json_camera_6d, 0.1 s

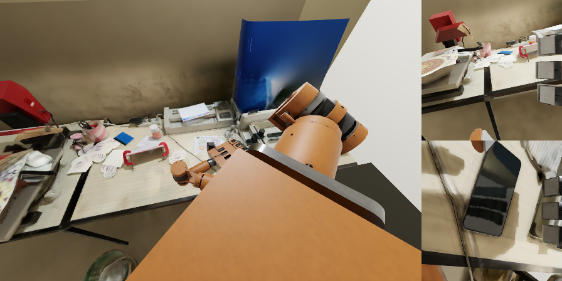R 89 112 840, -9 61 78, -94 -31 14, 91, tips -134 -39 141, -195 -141 125, -174 -173 123, -147 -198 110. L -584 484 329, -74 -18 65, 48 -81 32, 87, tips -133 49 137, -180 148 125, -155 177 124, -127 200 113. Base. Head -52 48. Camera 783, 0 -65 -76
{"right": {"position": [0.089, 0.112, 0.840], "rotation": [-0.327, 0.726, -0.605, -0.941, -0.309, 0.139], "gripper": 0.091, "thumb": [-0.134, -0.039, 0.141], "index": [-0.195, -0.141, 0.125], "middle": [-0.174, -0.173, 0.123], "ring": [-0.147, -0.198, 0.110]}, "left": {"position": [-0.584, 0.484, 0.329], "rotation": [-0.476, -0.552, -0.685, 0.482, -0.815, 0.321], "gripper": 0.087, "thumb": [-0.133, 0.049, 0.137], "index": [-0.180, 0.148, 0.125], "middle": [-0.155, 0.177, 0.124], "ring": [-0.127, 0.200, 0.113]}, "base": [0.000, 0.000, 0.000], "head": [-0.902, 0.839]}

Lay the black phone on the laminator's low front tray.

{"right": {"position": [0.092, 0.121, 0.842], "rotation": [-0.375, 0.711, -0.596, -0.924, -0.342, 0.173], "gripper": 0.090, "thumb": [-0.134, -0.040, 0.141], "index": [-0.194, -0.141, 0.125], "middle": [-0.173, -0.173, 0.123], "ring": [-0.146, -0.198, 0.111]}, "left": {"position": [-0.584, 0.484, 0.329], "rotation": [-0.476, -0.552, -0.684, 0.482, -0.815, 0.322], "gripper": 0.087, "thumb": [-0.133, 0.049, 0.136], "index": [-0.181, 0.149, 0.125], "middle": [-0.155, 0.177, 0.124], "ring": [-0.127, 0.201, 0.113]}, "base": [0.000, 0.000, 0.000], "head": [-0.901, 0.838]}
